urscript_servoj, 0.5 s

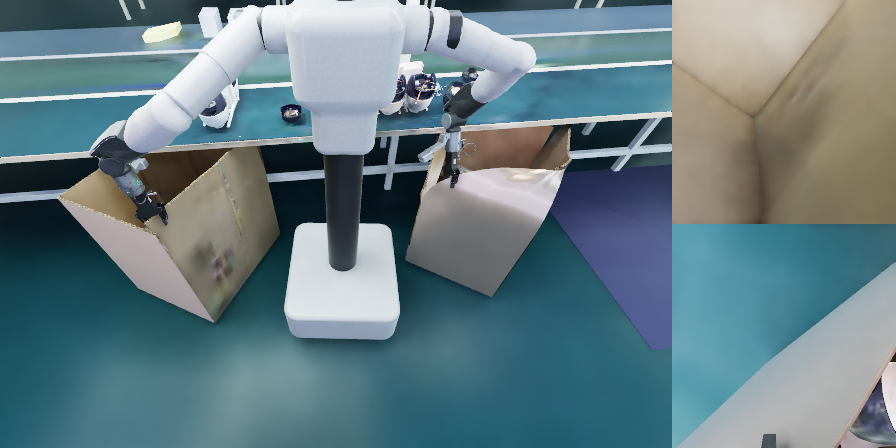R joints 40 62 -101 -74 -10 1 55, 157 -438 -159, -37 -12 -92, 87 29 -39, 26. L joints 65 35 -46 -63 -11 32 -59, -153 620 -75, -6 -13 -99, 31 -95 10, 29. Camera -863 -5 748, 66 3 -75, 3 -100 -1
servoj([0.6968, 1.0779, -1.7615, -1.2850, -0.1667, 0.0140, 0.9543]) # right
rq_move(162) # right
servoj([1.1428, 0.6182, -0.8006, -1.1000, -0.1892, 0.5565, -1.0285]) # left
rq_move(151) # left

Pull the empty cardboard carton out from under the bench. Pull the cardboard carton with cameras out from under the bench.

servoj([0.6730, 1.1002, -1.7771, -1.3868, -0.1850, 0.0879, 0.9419]) # right
rq_move(203) # right
servoj([1.1659, 0.5787, -0.8156, -1.1047, -0.1937, 0.5346, -1.0235]) # left
rq_move(196) # left
